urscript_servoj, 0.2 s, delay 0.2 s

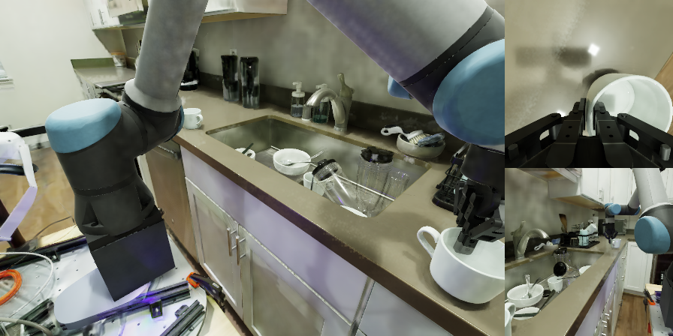R joints -242 -59 96 -127 -95 -1, 399 -504 62, -7 -5 -100, -86 -49 9, 8. Camera -31 -505 348, 55 68 -48, 77 -64 -1
servoj([-4.2174, -1.0327, 1.6754, -2.2188, -1.6622, -0.0253])
rq_move(232)

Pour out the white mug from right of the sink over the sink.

servoj([-4.2136, -1.0196, 1.6763, -2.2263, -1.6647, -0.0222])
rq_move(113)
